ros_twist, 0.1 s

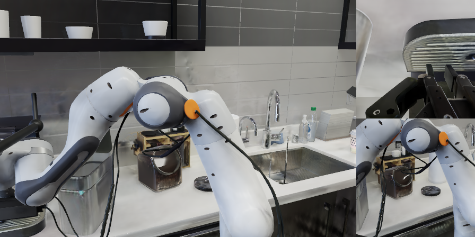R 414 569 99, 60 -4 -80, 5 100 -1, 19. Camera -591 382 617, 92 -32 -23, -33 -94 0

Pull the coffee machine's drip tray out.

twist: {linear: {x: -0.094, y: -0.010, z: 0.061}, angular: {x: 0.01, y: -0.05, z: 0.01}}
gripper: {position: 0.060}
